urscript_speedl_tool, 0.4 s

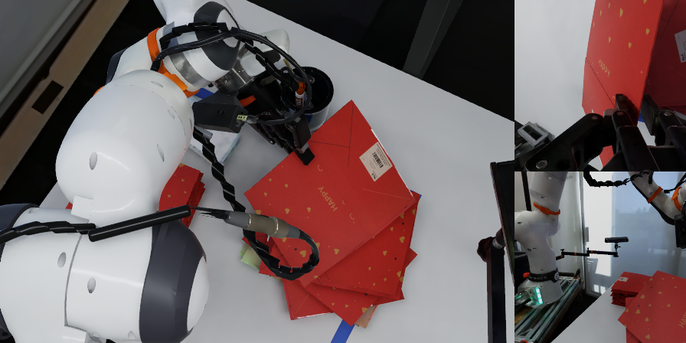R 71 1020 481, 55 70 -45, -55 71 44, 21. Camera 1251, 0 91 40, 100 0 0

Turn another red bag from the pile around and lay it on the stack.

speedl(in_tool([0.000, 0.000, 0.001, 0.00, 0.00, 0.00]), a=5)
rq_move(255)
